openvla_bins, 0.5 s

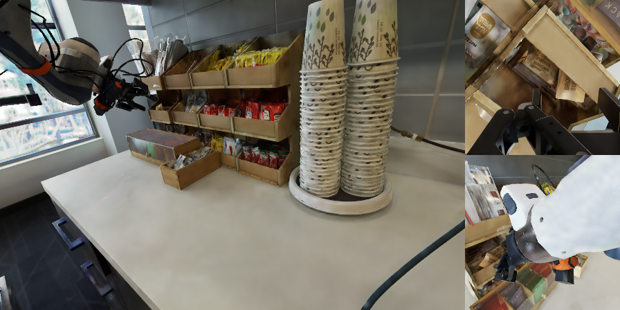R -333 -205 898, 62 24 75, -73 53 43, 65. Camera 329, -12 -92 -38

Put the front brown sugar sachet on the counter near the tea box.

131 120 135 169 143 178 188
